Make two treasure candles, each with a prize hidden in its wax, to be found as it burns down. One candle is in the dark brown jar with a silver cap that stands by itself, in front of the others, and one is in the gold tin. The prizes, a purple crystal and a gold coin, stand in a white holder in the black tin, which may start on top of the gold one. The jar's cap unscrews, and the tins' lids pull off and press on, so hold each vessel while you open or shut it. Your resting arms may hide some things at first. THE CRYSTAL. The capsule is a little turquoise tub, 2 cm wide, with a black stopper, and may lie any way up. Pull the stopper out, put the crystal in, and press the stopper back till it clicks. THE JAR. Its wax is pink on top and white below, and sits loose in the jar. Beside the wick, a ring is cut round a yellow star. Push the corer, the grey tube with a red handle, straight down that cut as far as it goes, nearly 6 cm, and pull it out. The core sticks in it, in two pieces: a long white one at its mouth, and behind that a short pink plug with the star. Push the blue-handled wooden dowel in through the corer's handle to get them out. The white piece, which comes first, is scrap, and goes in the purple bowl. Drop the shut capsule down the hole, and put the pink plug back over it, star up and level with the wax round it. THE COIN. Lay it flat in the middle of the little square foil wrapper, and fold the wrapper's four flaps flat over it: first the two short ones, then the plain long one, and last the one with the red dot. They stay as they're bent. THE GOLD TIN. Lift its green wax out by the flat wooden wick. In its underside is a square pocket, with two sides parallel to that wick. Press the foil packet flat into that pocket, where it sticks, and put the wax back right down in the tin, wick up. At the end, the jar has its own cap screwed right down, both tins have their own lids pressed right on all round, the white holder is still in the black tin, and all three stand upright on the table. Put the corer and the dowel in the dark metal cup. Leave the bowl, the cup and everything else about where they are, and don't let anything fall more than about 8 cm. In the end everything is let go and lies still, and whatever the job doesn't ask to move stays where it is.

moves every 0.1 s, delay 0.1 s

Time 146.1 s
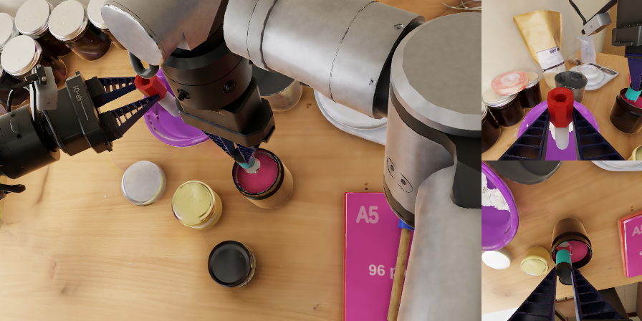C567 R457652299493598484591499458022e513573275 L427646326589518541542500409030e343583256

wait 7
R500506501
R501511502
R502512501
R501510500
R500509500
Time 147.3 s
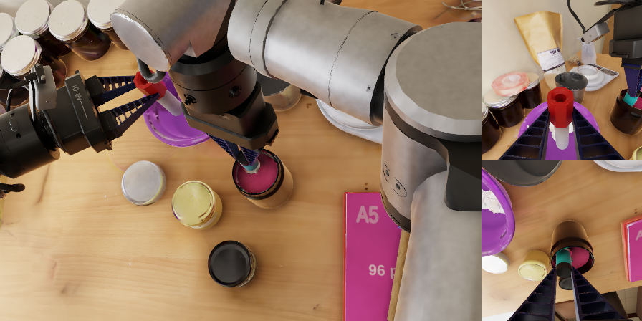C567 R457656299493598484591499458022e512574274 L427646326589518541542500409030e343583256

R500509500
R501505500
hold
hold
hold
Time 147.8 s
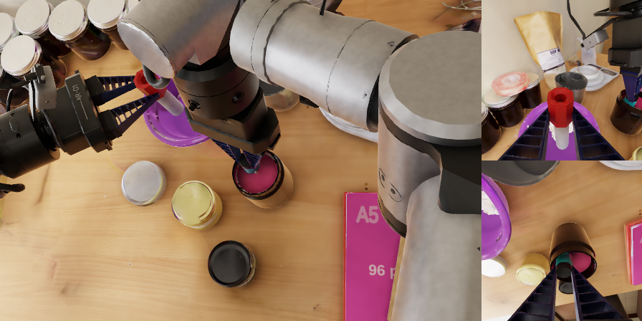C567 R457658299493598484591499458022e512576274 L427646326589518541542500409030e343583256

R500500501500500500514
R500500501500500500510
R500500500500500500508
hold
hold
hold
